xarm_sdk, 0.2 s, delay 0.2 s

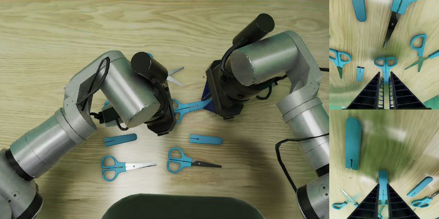R 376 -94 15, -7 25 -97, -97 -26 0, 17. L 354 -15 48, 6 -25 -97, 97 25 -1, 23. Camera 137 -8 1136, 19 1 -98, 3 -100 0
right.set_servo_cartesian([376.3, -93.7, 14.9, 180.0, 15.2, -75.0])
right.set_gripper_position(137)
left.set_servo_cartesian([354.0, -15.1, 47.7, -179.7, 14.7, 104.6])
left.set_gripper_position(189)

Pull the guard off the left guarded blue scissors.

right.set_servo_cartesian([376.7, -93.5, 13.5, 180.1, 15.1, -75.0])
right.set_gripper_position(0)
left.set_servo_cartesian([355.7, -17.5, 47.7, -180.0, 14.7, 104.5])
left.set_gripper_position(183)
